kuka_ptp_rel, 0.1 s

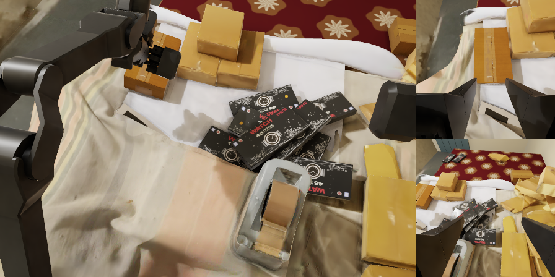R joints 1 71 75 -45 -1 0, 356 -233 317, 76 2 -65, 2 -100 -1, 86. L joints -2 126 98 -28 -12 9, 554 257 109, 56 19 -81, -5 -96 -26, 42. Camera 82 10 642, 47 8 -88, 18 -98 0

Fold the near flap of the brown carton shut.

END
